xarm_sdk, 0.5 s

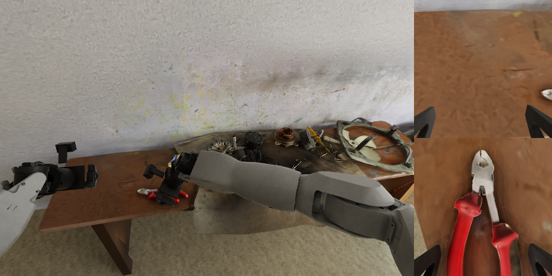R 586 222 20, 8 50 -86, 99 -17 0, 86. L 556 463 154, 62 5 -78, 10 -100 1, 89. Base. Camera 154 61 693, 74 0 -67, 0 -100 0
right.set_servo_cartesian([586.3, 222.2, 20.1, -179.9, -30.3, 80.2])
right.set_gripper_position(811)
left.set_servo_cartesian([556.0, 462.7, 154.4, 179.3, -38.4, 6.1])
left.set_gripper_position(843)
base.move(0.0, 0.0, 0.0)

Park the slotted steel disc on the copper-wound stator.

right.set_servo_cartesian([579.2, 223.7, 31.2, -179.3, -29.7, 80.1])
right.set_gripper_position(850)
left.set_servo_cartesian([555.9, 462.6, 154.2, 179.3, -38.4, 6.1])
left.set_gripper_position(842)
